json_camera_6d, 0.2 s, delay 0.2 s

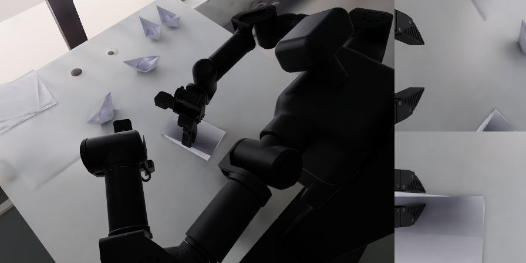R -29 40 1149, -4 59 80, 46 -70 54, 20. L -209 137 976, -19 37 91, 96 -13 25, 76. Camera 1041, 0 -53 -85
{"right": {"position": [-0.029, 0.040, 1.149], "rotation": [-0.887, -0.390, 0.247, 0.460, -0.703, 0.542], "gripper": 0.020}, "left": {"position": [-0.209, 0.137, 0.976], "rotation": [-0.207, -0.922, 0.327, 0.960, -0.127, 0.249], "gripper": 0.076}}

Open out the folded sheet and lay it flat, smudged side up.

{"right": {"position": [-0.028, 0.042, 1.154], "rotation": [-0.889, -0.385, 0.248, 0.457, -0.706, 0.542], "gripper": 0.019}, "left": {"position": [-0.209, 0.137, 0.976], "rotation": [-0.207, -0.922, 0.328, 0.960, -0.127, 0.249], "gripper": 0.076}}
